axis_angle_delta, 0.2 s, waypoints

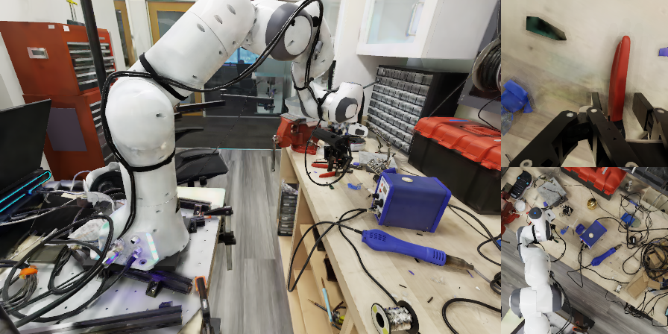R 573 403 19, -2 -1 -100, -40 92 0, 40. Camera 209 -479 465, 2 90 -44, 100 -1 3

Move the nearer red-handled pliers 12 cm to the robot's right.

position: 0.5 0.4 -0.5; rotation: 0.49 -0.87 0.05 1.0; gripper: 4.0
